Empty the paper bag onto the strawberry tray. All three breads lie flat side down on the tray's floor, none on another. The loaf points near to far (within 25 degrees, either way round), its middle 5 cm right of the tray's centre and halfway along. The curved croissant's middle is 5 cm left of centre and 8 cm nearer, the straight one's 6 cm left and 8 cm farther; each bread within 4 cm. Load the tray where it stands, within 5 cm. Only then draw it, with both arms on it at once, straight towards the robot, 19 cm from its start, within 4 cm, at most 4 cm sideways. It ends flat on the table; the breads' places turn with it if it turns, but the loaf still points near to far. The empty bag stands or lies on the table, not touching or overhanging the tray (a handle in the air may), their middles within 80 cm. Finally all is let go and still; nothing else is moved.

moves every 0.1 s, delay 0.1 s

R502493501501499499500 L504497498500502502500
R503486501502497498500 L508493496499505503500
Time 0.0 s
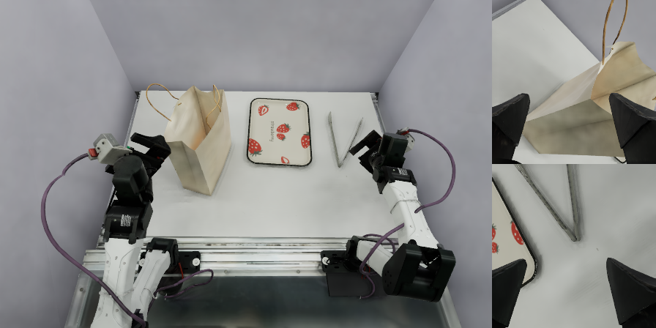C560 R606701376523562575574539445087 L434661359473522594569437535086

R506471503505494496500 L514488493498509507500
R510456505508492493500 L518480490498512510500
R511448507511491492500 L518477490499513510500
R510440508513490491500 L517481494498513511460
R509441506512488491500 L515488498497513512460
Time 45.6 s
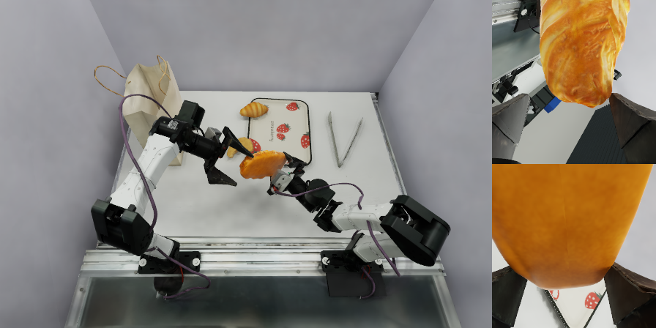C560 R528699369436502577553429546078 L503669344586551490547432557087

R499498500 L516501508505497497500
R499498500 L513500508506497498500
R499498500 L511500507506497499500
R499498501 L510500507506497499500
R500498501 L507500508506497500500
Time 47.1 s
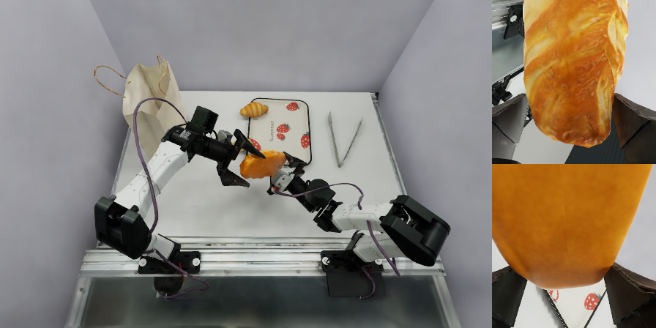C560 R528698369436501577553429546078 L510671345587549493544430556087

L500500503502499500460
L500501501501500500460
L500500500500500500460
L500501500500500500460
L500501500500500500460
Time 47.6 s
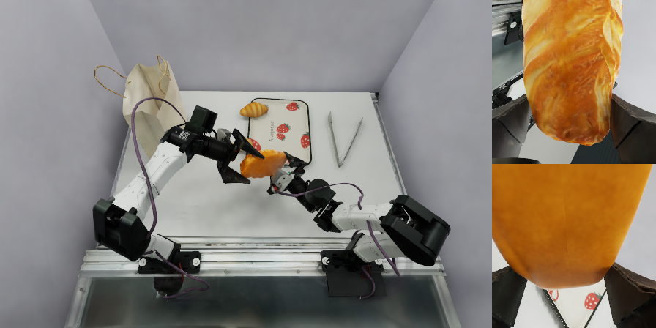C560 R528698369436501577554429546078 L510671346587549495544429555076

L500501500500500500460
hold
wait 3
R499501500500499499514
R499500500500499499510
R499500499500499500510
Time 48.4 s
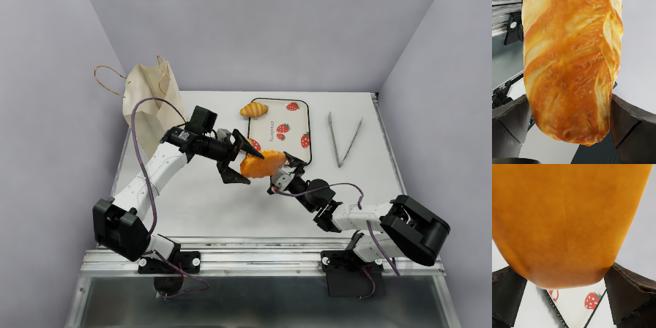C560 R528698369436501577554429546086 L510671346587550495544429555076

hold
L501497500
L501497500
L501497500
R502501500 L501497500
R503501499 L501497500
R512504493 L501497500
R521506487 L501497500
R534508481497503501500 L503498503502501501490
R543508480494504501500 L505498507504501503490
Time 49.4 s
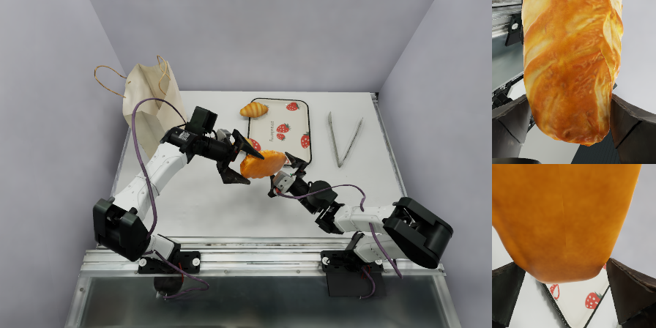C560 R530698367435500576554429546087 L510672346586550495544429555076

R534510486493504500500 L505498507504501503490
R536516491486507501500 L508503514508500507490
R538526494478508500500 L510509521511500511490
R533532495478507498500 L509509519510500511490
R538526495476509501500 L511515524513500514490
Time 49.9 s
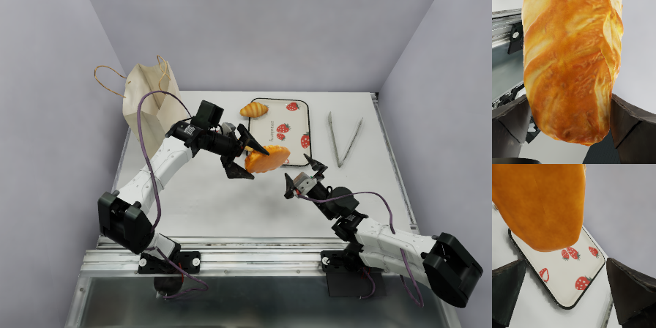C560 R544691363441496581563435543087 L514671350584554497548427549076

R536527495473509501500 L510520526515499516490
R530529497474507500500 L508517523513499514490
R534520495474508503500 L510520527515499516490
R535517493473508504500 L509522530516499517490
R529520494475507503500 L507518526515499515490
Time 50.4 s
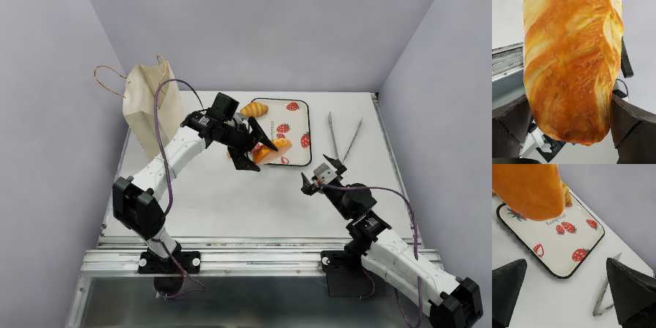C560 R559690362452509587573449545087 L521676359575566506560429537076

R532517492475507505500 L509521528516499516490
R532519490473507506500 L508523531517498517490
R527517490476506506500 L507518528516499514490
R529511490477507507500 L509521531517499516490
R527511488476505509500 L509524535519499517490
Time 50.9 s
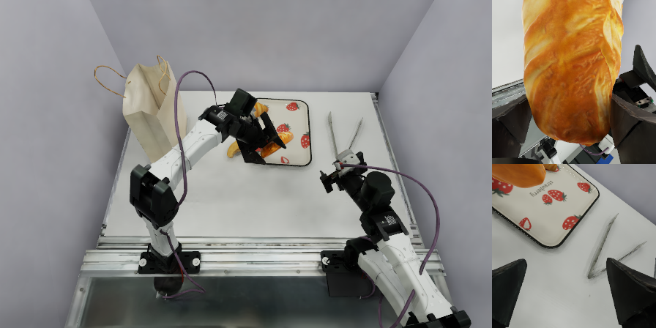C560 R573690363463523590582462543087 L526683366565574515570433526076

R521513489479504507500 L507516531517498514490
R515513490481503507500 L508519533519499515490
R504515489484499506500 L509520536520498516490
R502514490487499505500 L508513534519498513490
R502510493490500504500 L511516537520499514490
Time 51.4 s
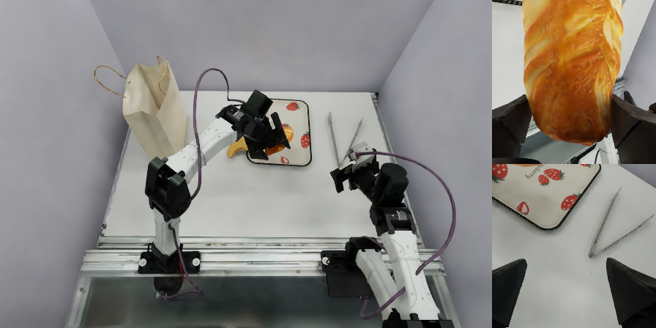C560 R581690361468535588587474542087 L531691375553581526581443514076

R498509493493499503500 L510519539521499515490
R497508494494499503500 L508512536519498513490
R498507496495499502500 L510516539521498514490
R499506496495500502500 L510517540522498515490
R500505497496500502500 L508511537520498512490
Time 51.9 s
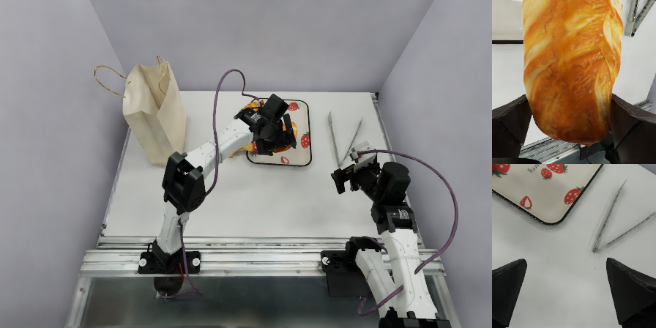C560 R581691360467538586587477544087 L536700383541583537589454504076

R500503498497500502500 L510514540521498513490
R500502499 L509516542522498515490
L507510539521497513490
L509513540522497514490
L509515540522497515490
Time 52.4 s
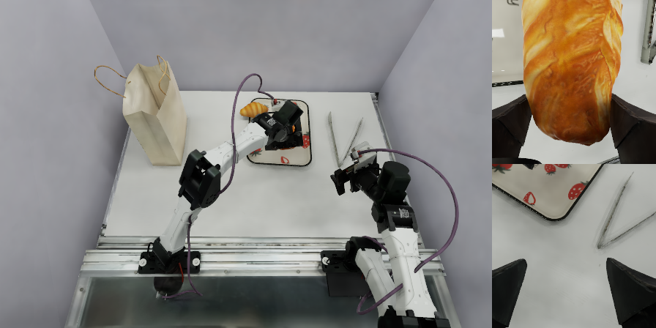C560 R581692359466541585587481545087 L542709392531581550594467494076

L508509539521497512490
L509513541522497513490
L507515540522497515490
L506509539521496513490
L507514538521496513490
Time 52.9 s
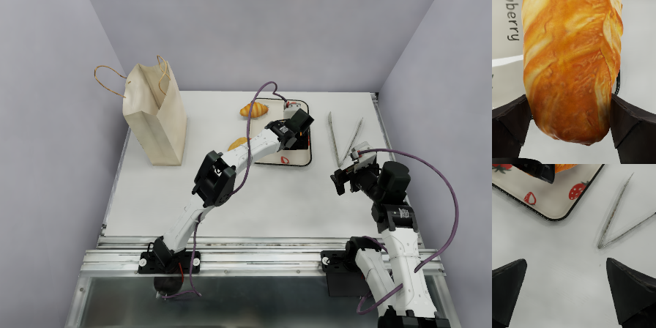C560 R581692359466541585587481545087 L548719402521575563598483487076

L505516535521496513490
L503512533520496511490
L501512529517496509490
L499508524514495506490
L499503522513495504490
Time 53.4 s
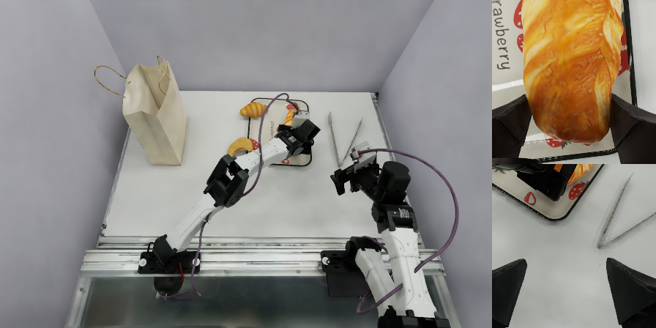C560 R581692359466541585587481545087 L551731408514568572599498483076

L498496519512495502490
L497496516510495501490
L496498513509495501490
L494502511507495502490
L492507509506495503490
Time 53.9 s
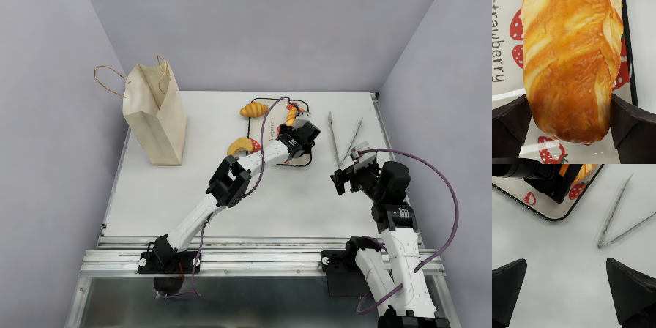C560 R581692359466541585587481545087 L553733412514563576599498483076

L491510507505495503490
L490513507505495504490
L490513507505495504490
L491508508505495503490
L491506507505495503490
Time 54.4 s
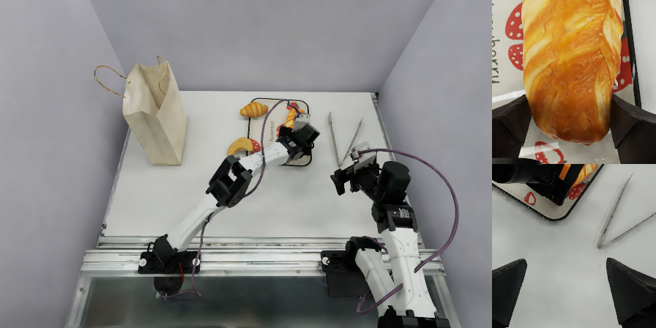C560 R581692359466541585587481545087 L553735412514563577599498483076

L490506507504495504490
L490505506504495504490
L490505506504495504490
L490505506504495504490
L491505505504495504490
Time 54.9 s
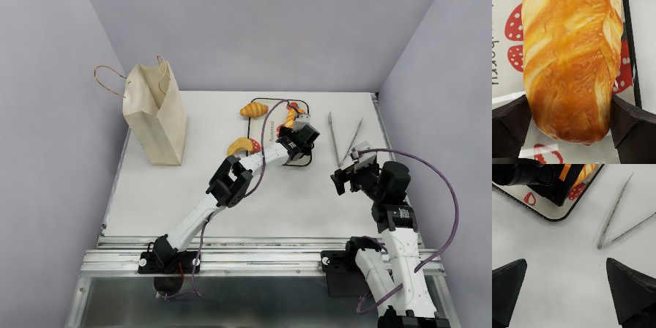C560 R581692359466541585587481545087 L553736412514562577599498484076

L492503504503496503490
L494502502502497502490
L496502501
L497502500
L497503499
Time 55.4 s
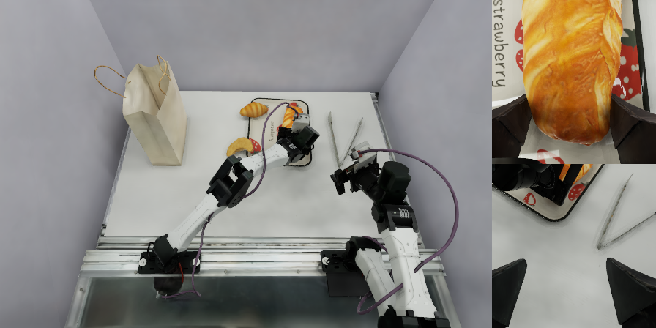C560 R581692359466541585587481545087 L552736414510559580599501488076

L498503499
L498502499
L498503499
L498503499
L498503498
L498503498
L499502498
L498502498
L499502498
L499502498
L505490501501500497490
L511478505504500492490
L516465509508500488490
L521452513511499483490
L520453513510499484514
L519453512510499485512
L518454511509500486512
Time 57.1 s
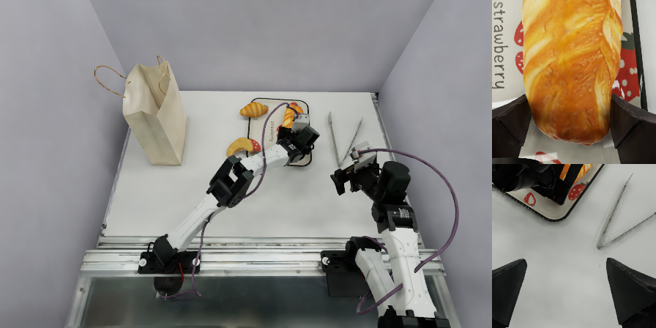C560 R581692359466541585587481545087 L552736415510557581599499488081

L517455511509500486500
L516456510508500487500
L516457509508500487500
L514459508507500489500
L512460505506500490500
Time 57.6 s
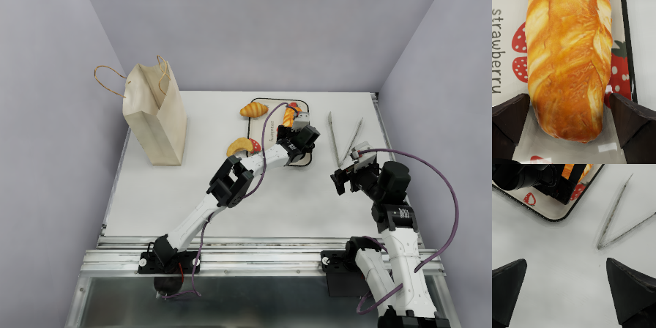C560 R581692359466541585587481545087 L554733416512555583599495489087

L509463501505500492500
L505466491503501495500
L502472481
L497474473
L493476469498502503500
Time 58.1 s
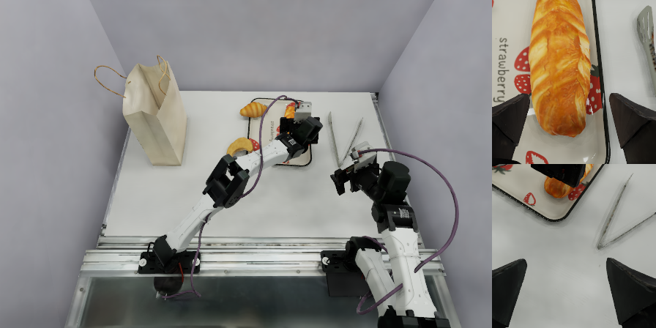C560 R581692359466541585587481545087 L557717416518547587598485488087

L481474482501506505500
L468474497503509508500
L462481513505512509500
L462484525507515509500
L463491531508517509500
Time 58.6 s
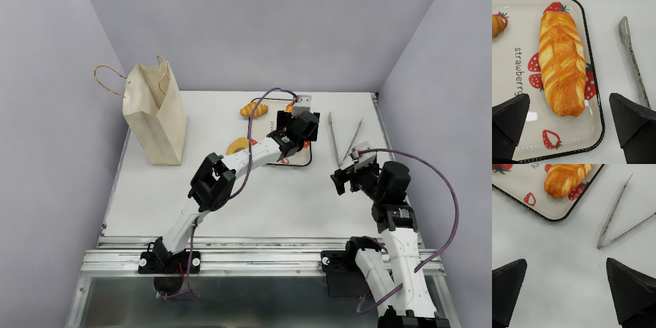C560 R581692359466541585587481545087 L551701411525543587597486479087

L476503521505515509500
L481505518505517509500
L482504518506519509500
L478504519507521510500
L472502525509521510500
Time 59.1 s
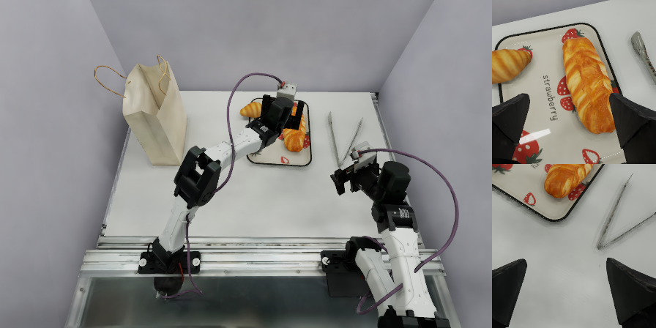C560 R581692359466541585587481545087 L539695421535537586593493465087

L467501529510521509500
L471503527509522509500
L474507524509523509500
L477510522509524510500
L479513520508524509500
